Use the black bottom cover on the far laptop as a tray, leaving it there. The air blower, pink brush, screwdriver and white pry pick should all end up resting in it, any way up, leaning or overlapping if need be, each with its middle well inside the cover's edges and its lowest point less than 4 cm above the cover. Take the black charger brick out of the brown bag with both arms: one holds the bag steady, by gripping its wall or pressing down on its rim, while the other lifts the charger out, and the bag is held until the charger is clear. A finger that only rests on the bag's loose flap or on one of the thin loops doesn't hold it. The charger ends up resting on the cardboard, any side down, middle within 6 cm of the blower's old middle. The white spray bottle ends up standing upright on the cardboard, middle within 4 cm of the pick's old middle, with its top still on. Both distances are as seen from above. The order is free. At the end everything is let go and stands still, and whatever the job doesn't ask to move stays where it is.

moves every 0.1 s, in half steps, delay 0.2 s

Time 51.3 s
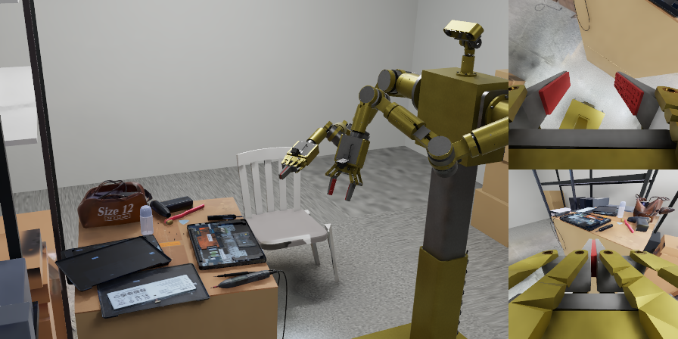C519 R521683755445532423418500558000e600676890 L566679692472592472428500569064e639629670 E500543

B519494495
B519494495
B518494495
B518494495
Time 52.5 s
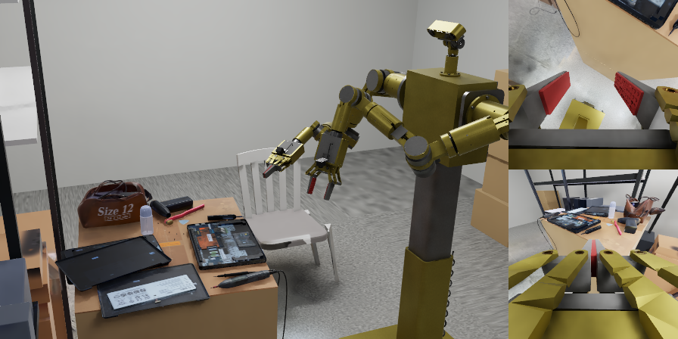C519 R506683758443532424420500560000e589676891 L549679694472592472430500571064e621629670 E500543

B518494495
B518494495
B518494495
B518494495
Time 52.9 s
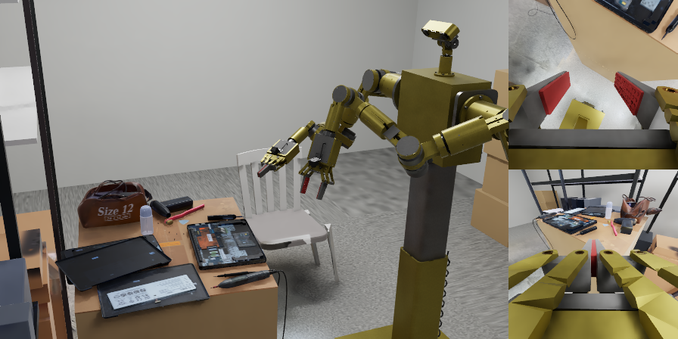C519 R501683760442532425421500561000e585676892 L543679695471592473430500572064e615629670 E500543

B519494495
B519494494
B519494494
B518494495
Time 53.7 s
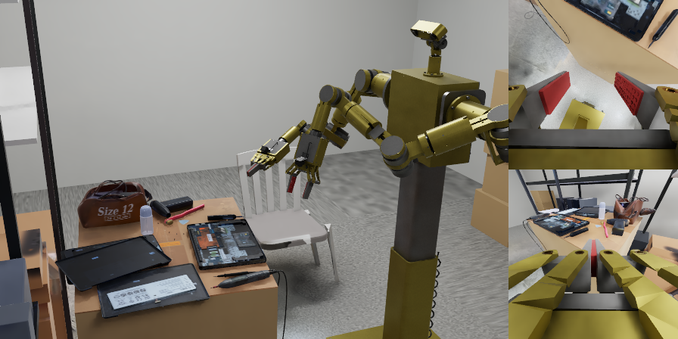C519 R490683762441532426422500562000e577676893 L532679697471592473432500573064e603629670 E500543

B519494495
B519494495
B518494495
B518494494
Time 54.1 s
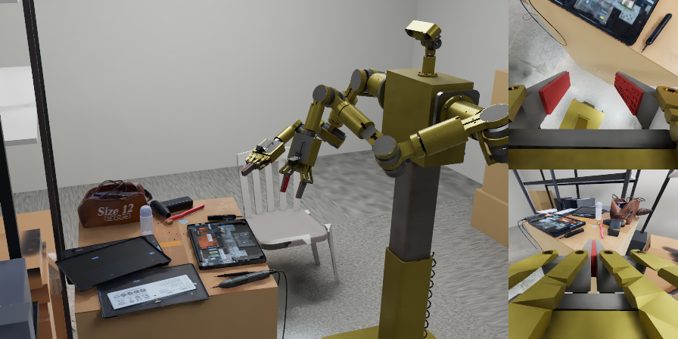C519 R485683764440532426422500563000e573676893 L526679698471592473432500574064e597629671 E500543

B518494494
B518494495
B518494495
B518494495
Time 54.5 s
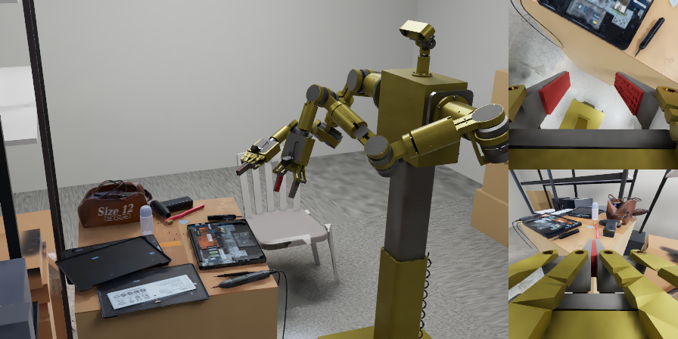C519 R480683765439532427423500564000e570676894 L520679699470592474433500574064e592629671 E500543

B518494495
B519494495
B519494495
B519494495
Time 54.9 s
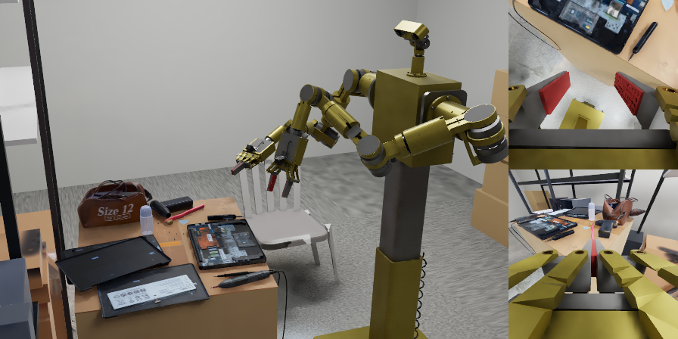C519 R475683767439532428424500565000e566676894 L515679700470592474434500575064e586629671 E500543

B518494495
B518494495
B518494494
B518494494
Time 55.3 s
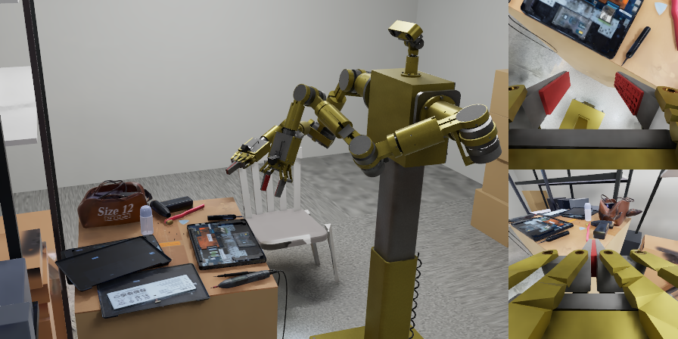C519 R470683768438532428424500565000e562676895 L509679701470592474434500575064e580629672 E500543

B519494495
B519494495
B519494495
B519494495
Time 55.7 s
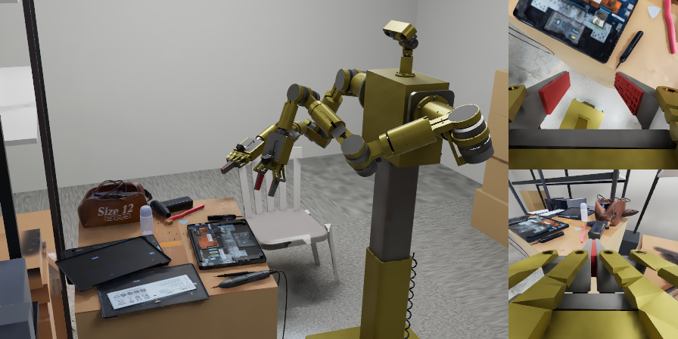C519 R465683770437532429425500566000e558676896 L504679703470592475435500576064e574629672 E500543

B518494495
B518494495
B518494495
B518494494
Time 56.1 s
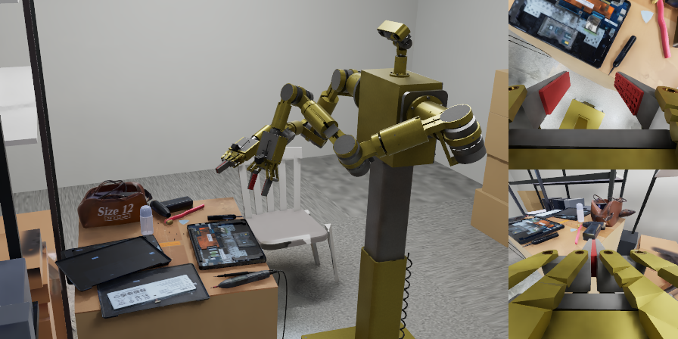C519 R460683771437532429425500567000e554676896 L498679704469592475436500577064e568629673 E500543

B518494494
B518494495
B518494495
B519494495
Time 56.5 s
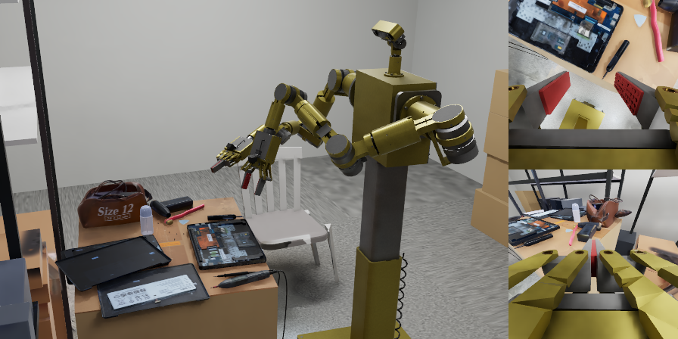C519 R456683773436532430426500567000e551676897 L492679705469592475437500577064e562629673 E500543

B519494495
B519494495
B519494495
B518494495
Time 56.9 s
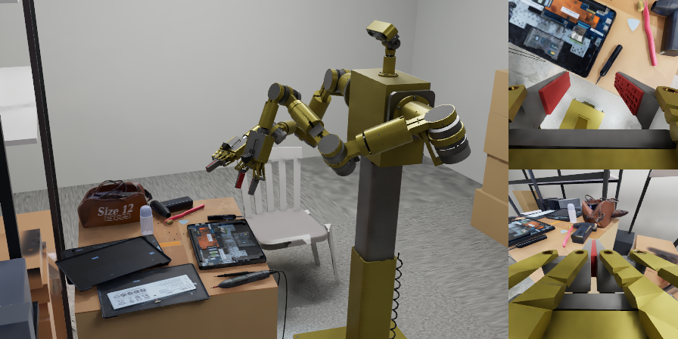C519 R451683775435532431427500568000e547676898 L487679706469592475437500578064e556629674 E500543

B518494495
B518494494
B518494495
B519494495
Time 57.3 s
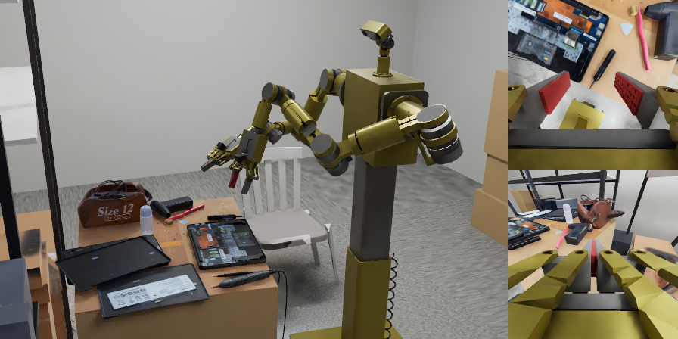C519 R446683776435532431427500569000e543676899 L481679708469592476438500579064e550629675 E500543

B519494495
B519494495
B519494494
B518494494
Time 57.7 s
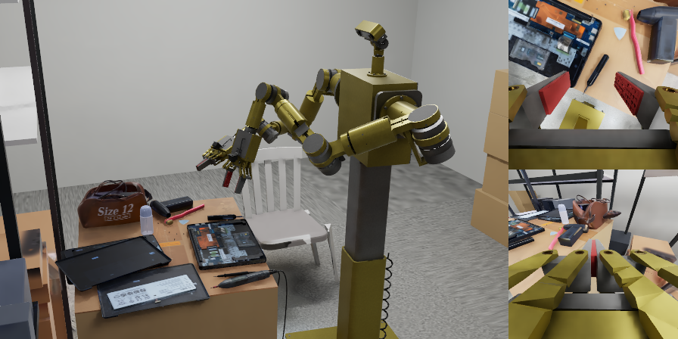C519 R441683778434532432428500570000e540676900 L476679709468592476439500579064e544629676 E500543

B518494495
B518494495
B518494495
B518494495
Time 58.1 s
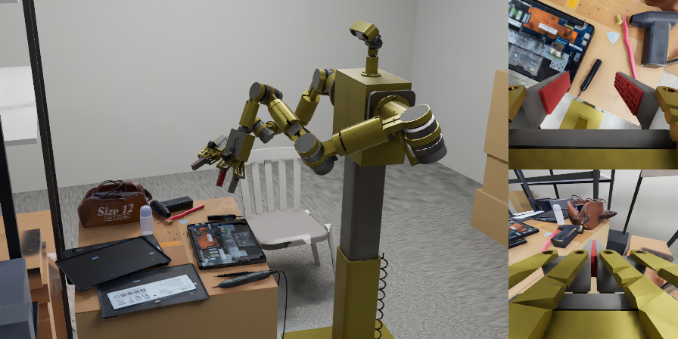C519 R436683780433532433429500570000e536676901 L470679711468592476440500580064e538629677 E500543

B519494495
B519494495
B519494495
B519494494
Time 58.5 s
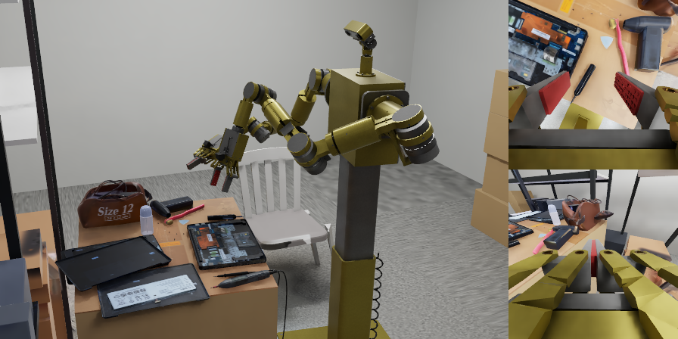C519 R431683782433532433429500571000e532676901 L465679712468592477440500580064e533629677 E500543

B518494495
B518494495
B518494495
B518494495
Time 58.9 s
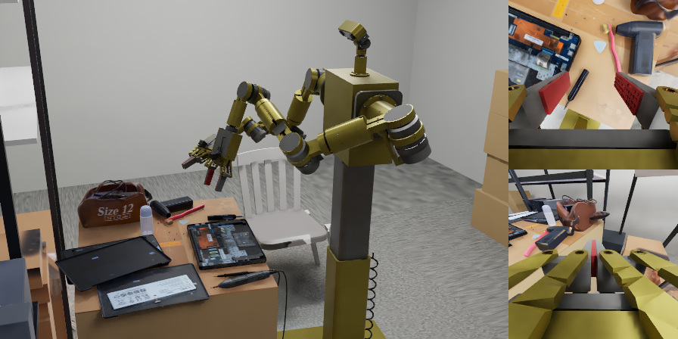C519 R426683784432532434430500572000e528676902 L459679714468592477441500581064e527629678 E500543

B519494495
B519494495
B519494494
B519494494
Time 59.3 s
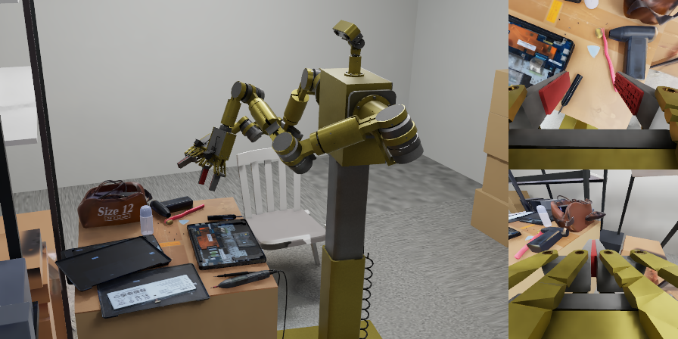C519 R421683786431532434431500572000e525676903 L454679716468592477442500581064e521629679 E500543

B518494495
B518494495
B518494495
B518494495
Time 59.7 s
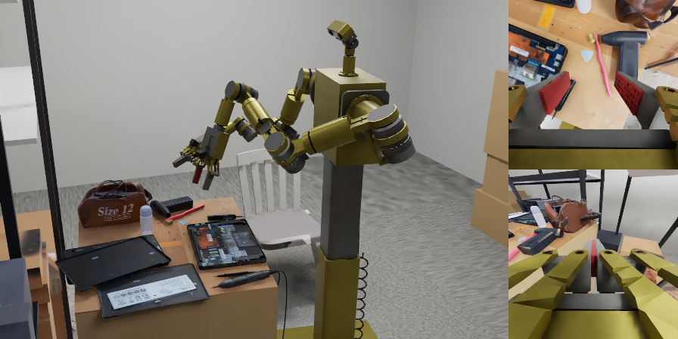C519 R417683788431532435432500573000e521676904 L448679717467592478443500582064e515629681 E500543

B518494495
B519494495
B519494495
B519494495
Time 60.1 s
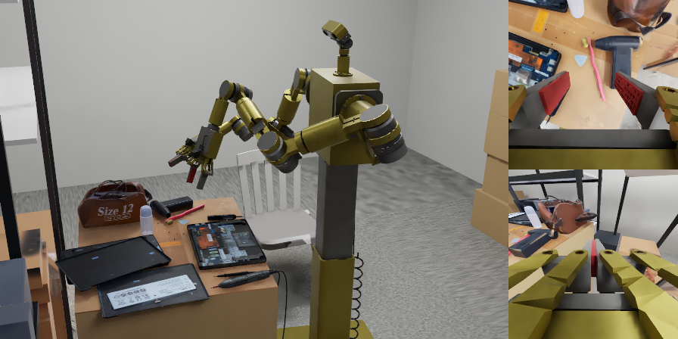C519 R412683790430532436432500574000e517676906 L443679719467592478444500583064e509629682 E500543

B519494495
B518494495
B518494494
B518494494
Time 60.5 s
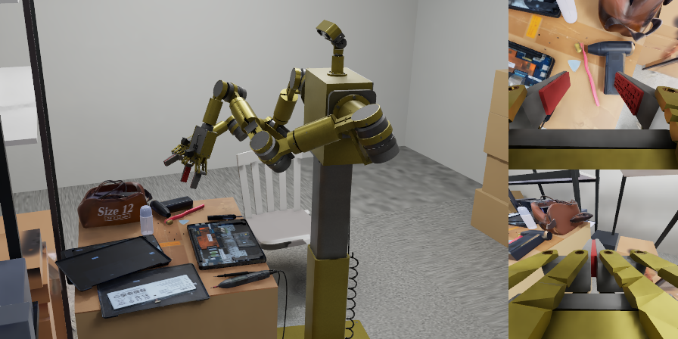C519 R407683792430532436433500574000e514676907 L437679721467592478444500583064e504629683 E500543

B518494495
B519494495
B519494495
B519495495
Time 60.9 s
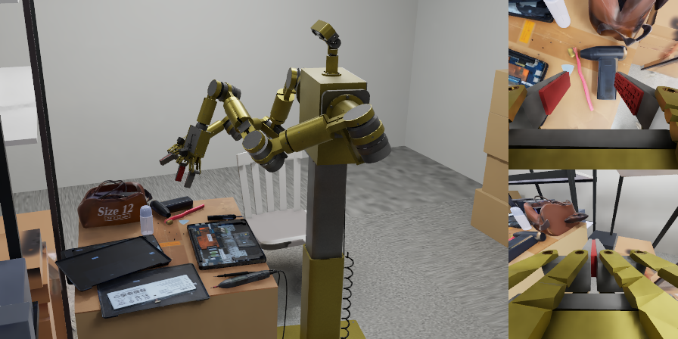C519 R402683794429532437434500575000e510676908 L432679723467592479445500584064e498629684 E500543

B518495495
B518494495
B513496496
B509497497
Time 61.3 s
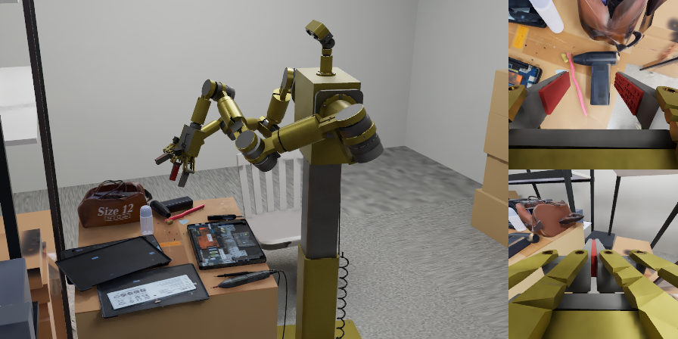C519 R398683796428532438434500575000e507676909 L426679725466592479446500584064e492629685 E500543

B505498498
hold
hold
hold
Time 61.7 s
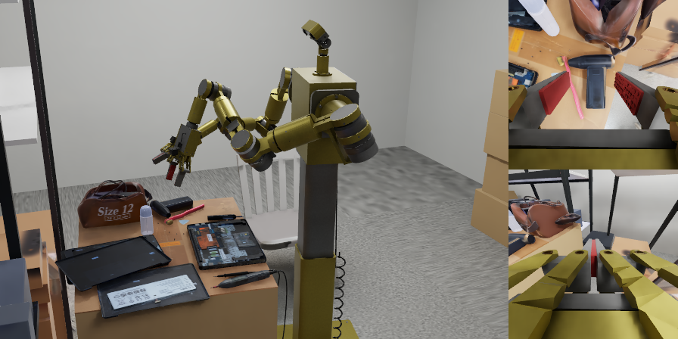C519 R395683797428532438435500576000e505676909 L424679726466592479446500584064e489629686 E500543

hold
L496516501
L492534503
L490554501500502500500
L490564503
L494562501e514544504
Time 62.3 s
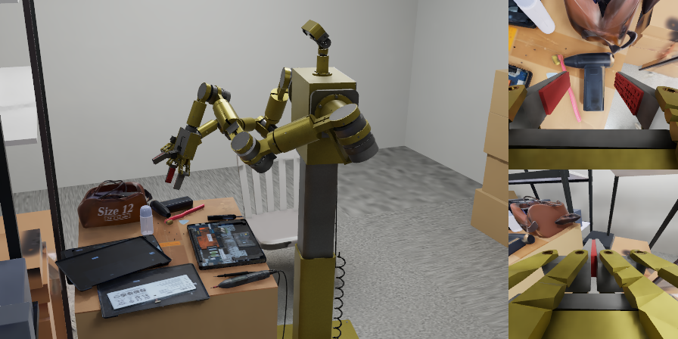C519 R395683798428532438435500576000e505676910 L422684727466592480447499585064e489631686 E500543

L496558499e514546504
L500548502
L502540500
L500530498
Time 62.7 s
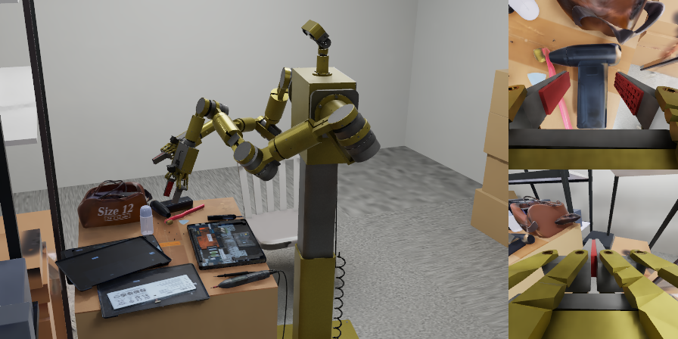C519 R395683798428532438435500576000e505676910 L420696727466592479447499585064e491639686 E500543

L500520498
L500510500
Le504510501
hold
